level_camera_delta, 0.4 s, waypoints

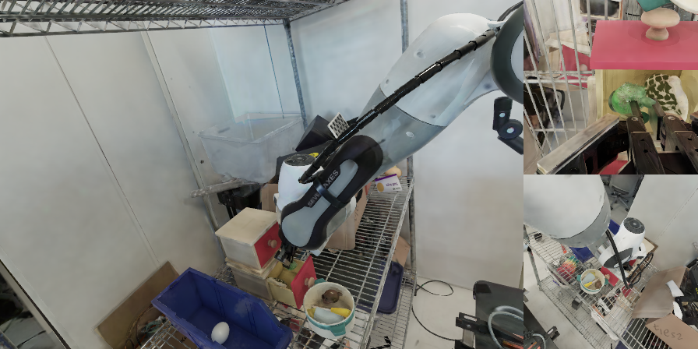R -52 520 597, -26 95 18, -56 0 -83, 15. Camera 615, -9 36 93, 97 25 0

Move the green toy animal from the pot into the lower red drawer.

R494511506501502502485
